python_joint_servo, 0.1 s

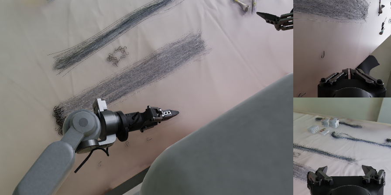R joints 84 -74 -85 117 3 -30 -79, 299 -454 226, 76 29 -58, 37 -93 1, 89. L joints 36 -54 46 -93 -119 41 -11, 189 -126 46, -25 -84 -48, 7 -51 86, 7. Camera 116 17 1091, 15 -9 -98, -52 -85 0
right.servo_j([1.462, -1.293, -1.483, 2.047, 0.060, -0.531, -1.374])
right.gripper.move(0.089)
left.servo_j([0.632, -0.944, 0.802, -1.630, -2.080, 0.712, -0.190])
left.gripper.move(0.007)

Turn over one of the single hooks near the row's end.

left.servo_j([0.663, -0.939, 0.781, -1.631, -2.692, 0.525, -0.555])
left.gripper.move(0.005)
